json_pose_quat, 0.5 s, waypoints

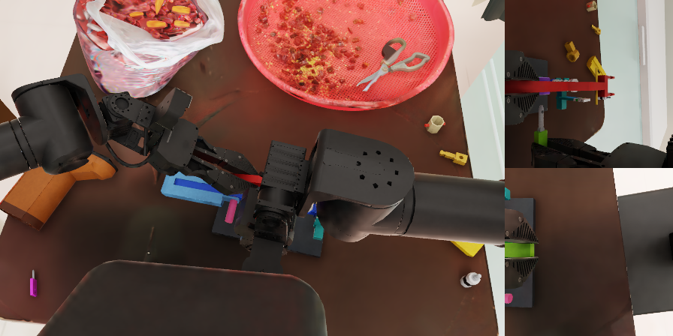R 275 -47 126, 0 0 -100, 14 99 0, 18. L 384 -12 149, -12 -86 -50, -99 14 0, 14. Camera 73 -45 819, 45 4 -89, 9 -100 0
{"right": {"position": [0.275, -0.047, 0.126], "rotation": [0.001, 0.068, 0.998, 0.002], "gripper": 0.018}, "left": {"position": [0.384, -0.012, 0.149], "rotation": [0.376, 0.568, -0.655, 0.327], "gripper": 0.014}}

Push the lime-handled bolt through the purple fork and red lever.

{"right": {"position": [0.277, -0.044, 0.126], "rotation": [0.004, 0.069, 0.998, 0.004], "gripper": 0.004}, "left": {"rotation": [0.376, 0.568, -0.655, 0.328], "gripper": 0.002}}
